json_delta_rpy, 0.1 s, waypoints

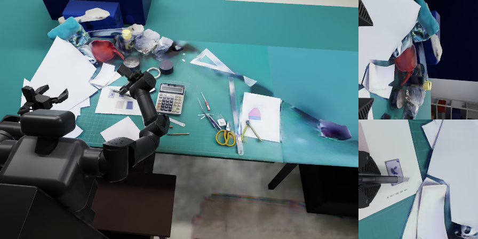R 608 -52 38, 16 65 -75, 96 -27 -2, 14. L 481 223 200, 95 -17 -28, -16 -99 3, 108. Camera -351 -492 1257, 54 5 -84, 9 -100 0

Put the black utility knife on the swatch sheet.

{"right": {"position": {"x": 3.7, "y": 10.7, "z": -2.6}, "rotation": {"roll": -1.8, "pitch": -1.0, "yaw": 1.6}, "grip": 0.00}}
